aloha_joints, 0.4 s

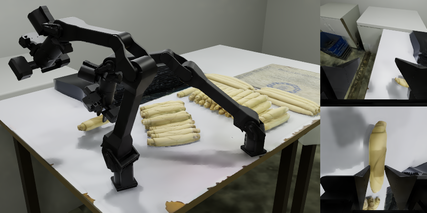R joints 55 143 133 -61 14 -57, 354 201 63, 37 11 -92, 87 31 39, 33. L joints 33 70 73 -44 0 0, 295 424 277, 63 42 -65, 55 -83 0, 86. Camera -811 461 604, 85 -36 -39, -39 -92 0
[0.584, 1.221, 1.282, -0.768, 0.003, -0.005, 1.00, 0.963, 2.499, 2.317, -1.070, 0.246, -0.995, 0.39]

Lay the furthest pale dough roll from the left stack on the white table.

[0.628, 1.221, 1.280, -0.766, -0.004, -0.010, 1.00, 0.965, 2.541, 2.297, -1.029, 0.230, -0.988, 0.37]
